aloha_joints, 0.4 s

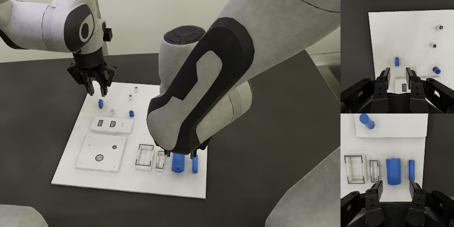R joints 29 -11 2 -170 0 159 0, 283 -87 83, 1 0 -100, -26 -97 0, 47. L joints -1 20 -13 -127 7 146 -47, 533 111 81, -1 -1 -100, -29 -96 1, 29. Camera -151 5 702, 67 -10 -74, -15 -99 0
[-0.014, 0.345, -0.229, -2.216, 0.115, 2.546, -0.822, 0.34, 0.499, -0.196, 0.033, -2.961, -0.003, 2.769, 0.005, 0.56]

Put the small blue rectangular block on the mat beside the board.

[-0.038, 0.396, -0.207, -2.195, 0.146, 2.582, -0.865, 0.34, 0.509, -0.117, 0.033, -2.948, 0.003, 2.827, -0.021, 0.55]
